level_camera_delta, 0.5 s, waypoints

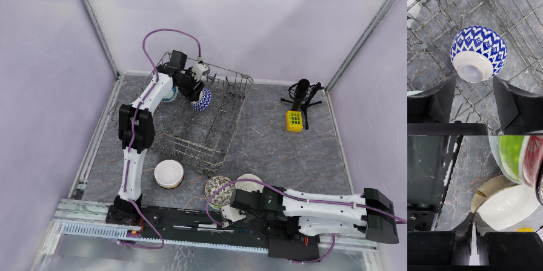R 203 880 226, -9 97 24, -34 -26 90, 5. L -34 804 697, 56 74 37, 54 2 -84, 61. Camera 940, 1 86 51, 100 -1 0

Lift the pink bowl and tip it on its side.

R510464501500501500495 L494471491497500499501
